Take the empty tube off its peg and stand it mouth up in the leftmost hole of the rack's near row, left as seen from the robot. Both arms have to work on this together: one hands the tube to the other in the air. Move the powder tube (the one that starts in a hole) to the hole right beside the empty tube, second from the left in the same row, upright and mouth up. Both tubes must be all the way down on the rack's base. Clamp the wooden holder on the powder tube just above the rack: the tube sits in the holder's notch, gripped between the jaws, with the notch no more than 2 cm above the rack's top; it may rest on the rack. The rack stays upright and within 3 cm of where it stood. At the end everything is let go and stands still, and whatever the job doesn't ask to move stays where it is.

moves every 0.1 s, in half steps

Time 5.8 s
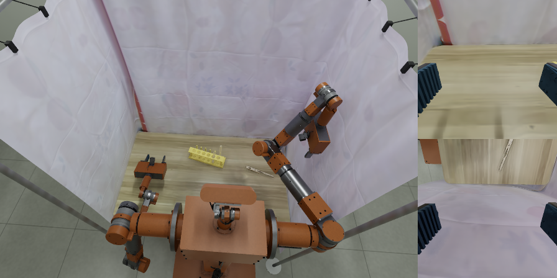C557 R612728386501600500503499600088e571720381 L427811421507540591600501492088e411817284

R498502500496500502500e500498500
R492508503486498507500e496496498
R486514501473496510500e492492495
R480520501461492515500e487490493
R472526504455488519500e485486493
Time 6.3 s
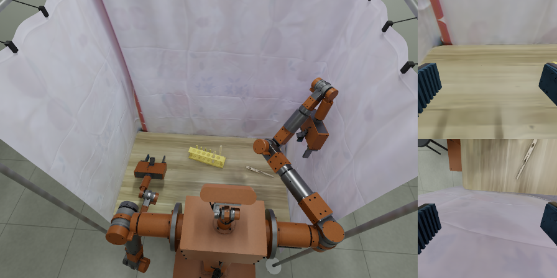C557 R609731386493598481501519598088e570718381 L427811421507540591600501492088e411817284

R464528507451484520500e483484491
R456528507451478518500e481482489
R450526508453472517500e479482489
R448524506457470517500e481482489
R448522506465468515500e483482489
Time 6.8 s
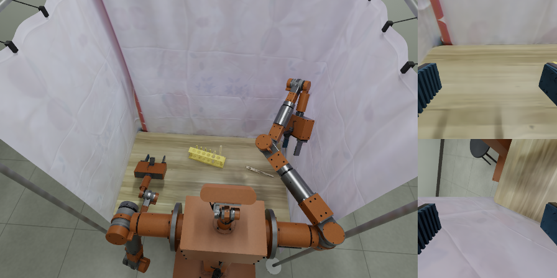C557 R597739388488575435474561575088e565714378 L427811421507540591600501492088e411817284

R452518506473470512500e485484489
R462512505481478509500e489488493
R476506504490486507500e494494496
R490502501498494504500e496498498
hold
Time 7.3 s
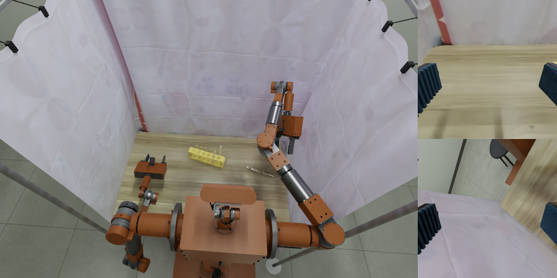C557 R590741389494566425461567563088e563711376 L427811421507540591600501492088e411817284

hold
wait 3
R498506502e500500500
R496518506505500508500e500498500
R495532512511500517500e500496500
R489546519516500525500e500492498
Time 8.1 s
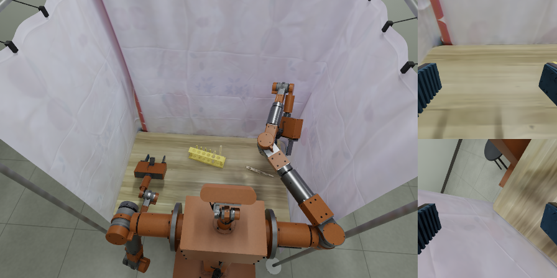C557 R589746391488570429454559566088e563711376 L427811421507540591600501492088e411817284

R480558524520502533500e500488498
R468568530525506536500e500486498
R453574538529510540500e498484496
R439574547533514544500e498482496
R426568554535522546500e500480496
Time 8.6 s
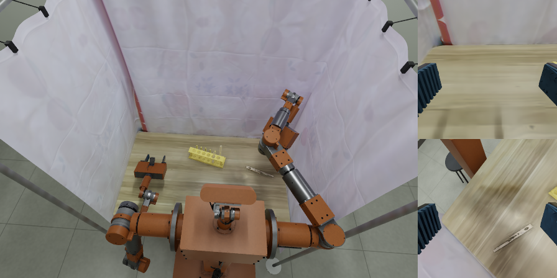C557 R576766402455576454447518583088e562706375 L427811421507540591600501492088e411817284

R414560560535528546500e500478496
R407550569533534546500e500476494
R405536573531540544500e500474494
R409526575529546540500e497470492
R417518574523552536500e499468492
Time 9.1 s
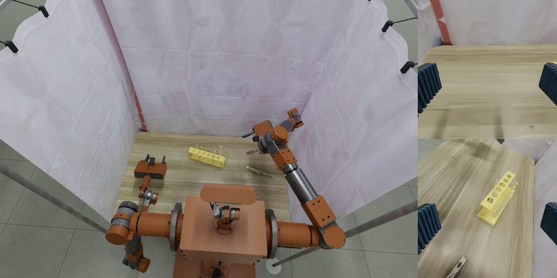C557 R552778422418558502484473595088e562699374 L427811421507540591600501492088e411817284

R429512569514554533500e499468492
R440510561508556529500e501468492
R452514550500556524500e499468490
R460520535493554521500e501468490
R469526516489550517500e503470492
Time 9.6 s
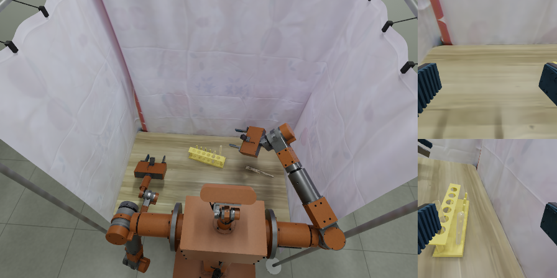C557 R539783436420539546537471589088e562692372 L427811421507540591600501492088e411817284

R474530500483546515500e503472492
R477534488479540512500e503472492
R478536476477534508500e503474492
R478532468477530508500e503476492
R479528465478522506500e502480494
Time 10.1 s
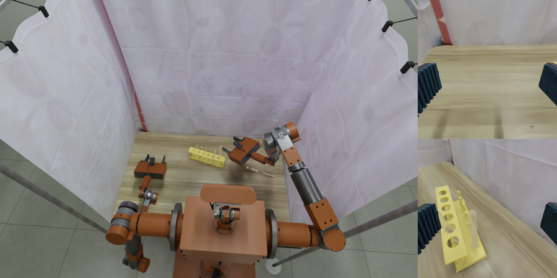C557 R532793431439545565571494571088e563685369 L427811421507540591600501492088e411817284

R484524467482516503500e502486494
R488516475488512503500e502490496
R491508485492506501500e502494498
R498502494e502496498
hold
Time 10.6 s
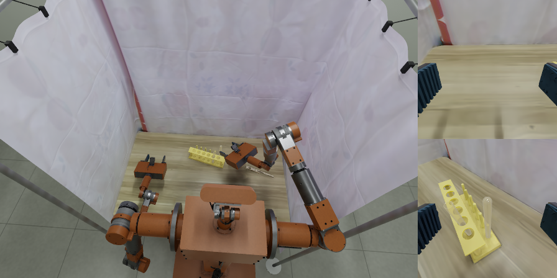C557 R530796427443550565576500565088e563682368 L427811421507540591600501492088e411817284

hold
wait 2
R487516511500500500460
R472532524500500500460
R464538531500500500460e516536525
R462538533500500502471e522538528
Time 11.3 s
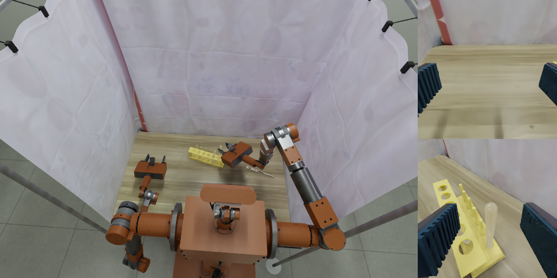C557 R524802432443549566576500565048e564688372 L427811421507540591600501492088e411817284

R472528530500500502483
R480520522500500500494
R489510511e513510511
R496502502e515502509
hold
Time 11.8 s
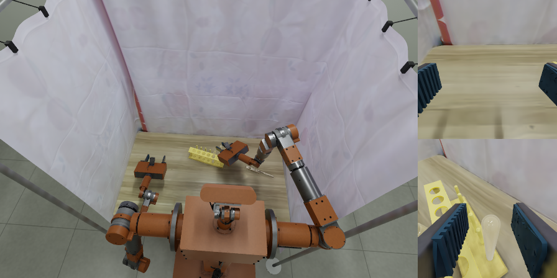C557 R520806436443549566576500565037e567692374 L427811421507540591600501492088e411817284

hold
hold
R502502500500500500471 L500500500500500500460
R502500502500500500471 L500500500500500500460
R502500500500500500482 L500500500500500500467
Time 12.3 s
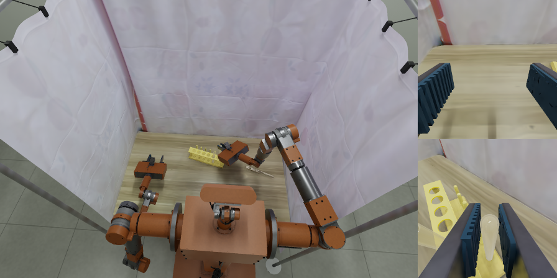C557 R521806436443549566576500565014e567692375 L427811421507540591600501492059e411817284

R500500500500500500494e512500505 L500500500500500500479
R500500500500500500495e512500505 L500500500500500500491
R502500502500500500495
R500476500500500500495
R500452500
